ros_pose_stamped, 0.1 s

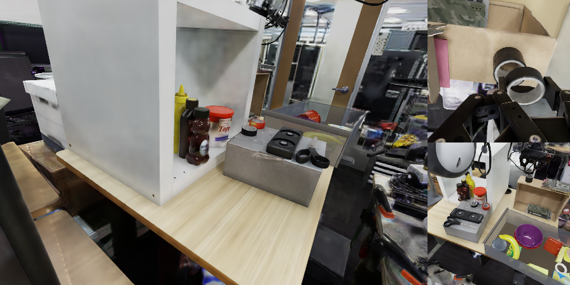R 714 -244 308, 27 5 -96, -8 100 3, 46. Camera 310 588 313, 46 -79 -40, -84 -54 10
pose: {position: {x: 0.7138, y: -0.2436, z: 0.3082}, orientation: {x: -0.038, y: 0.989, z: 0.019, w: 0.140}}
gripper: {position: 0.0460}

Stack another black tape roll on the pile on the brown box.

pose: {position: {x: 0.7187, y: -0.2555, z: 0.2914}, orientation: {x: -0.035, y: 0.989, z: 0.008, w: 0.146}}
gripper: {position: 0.0063}
